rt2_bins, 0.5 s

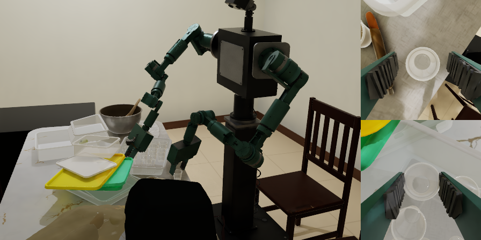R 548 -35 61, 56 4 -83, 8 -100 0, 41. L 356 141 52, 15 -33 -93, -91 -42 0, 62. Camera 902 1676 888, -32 -88 -34, -94 34 0

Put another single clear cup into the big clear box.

0 128 128 118 128 128 128 128 129 129 121 128 128 128 67
